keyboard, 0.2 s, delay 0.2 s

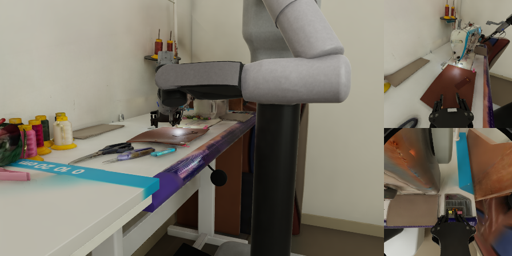R 273 171 1596, -51 83 22, 39 -1 92, 16. L -82 165 951, -13 50 86, 99 0 15, 43. Camera 224, 0 19 98, 100 0 0

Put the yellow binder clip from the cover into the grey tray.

R> x1
